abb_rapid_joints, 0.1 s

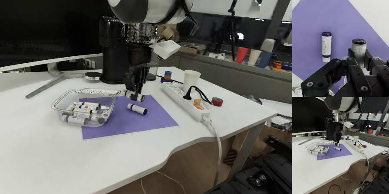R joints 10 15 -4 -143 -1 159 -31, 468 34 104, 0 -4 -100, -60 80 -3, 22. Camera 52 267 326, 76 -50 -43, -49 -86 13
MoveAbsJ [9.5,14.9,-4.3,-143.0,-1.3,158.6,-30.7], vmax, fine, tool0;
g_MoveTo 22.2;

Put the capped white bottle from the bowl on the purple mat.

MoveAbsJ [4.8,21.7,-0.7,-141.8,3.7,164.2,-37.3], vmax, fine, tool0;
g_MoveTo 0.0;
